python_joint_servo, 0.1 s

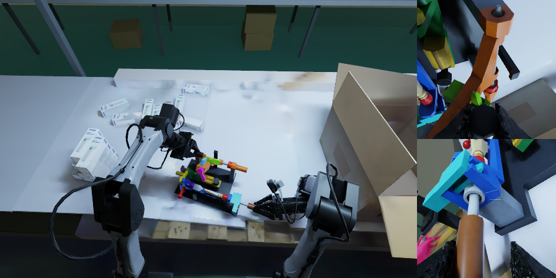R joints -23 120 61 -81 -63 -96, 258 -173 76, 3 96 -29, 67 -24 -70, 45. L joints -11 112 106 -65 32 -82, 413 64 198, 16 -57 -80, 88 -29 38, 20. Camera -53 -8 872, 62 3 -78, 4 -100 -1
right.servo_j([-0.399, 2.102, 1.072, -1.417, -1.098, -1.682])
right.gripper.move(0.045)
left.servo_j([-0.186, 1.951, 1.845, -1.141, 0.562, -1.426])
left.gripper.move(0.020)

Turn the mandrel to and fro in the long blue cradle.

right.servo_j([-0.397, 2.131, 1.100, -1.522, -1.070, -1.694])
right.gripper.move(0.046)
left.gripper.move(0.000)
